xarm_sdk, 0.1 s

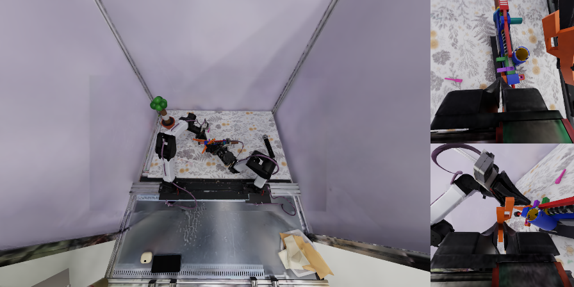R 269 47 175, 79 60 10, 36 -34 -87, 13. L 369 74 112, -12 -82 -56, -99 5 13, 0. Camera -175 -4 972, 50 0 -87, 1 -100 0
right.set_servo_cartesian([269.2, 47.3, 175.1, -83.5, -29.2, -56.0])
right.set_gripper_position(125)
left.set_servo_cartesian([368.7, 73.8, 111.5, 167.1, -55.3, -82.5])
left.set_gripper_position(0)

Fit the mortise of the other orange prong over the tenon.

right.set_servo_cartesian([272.1, 57.2, 173.9, -84.4, -18.6, -66.7])
right.set_gripper_position(0)
left.set_servo_cartesian([375.9, 79.0, 100.6, 172.0, -53.9, -85.9])
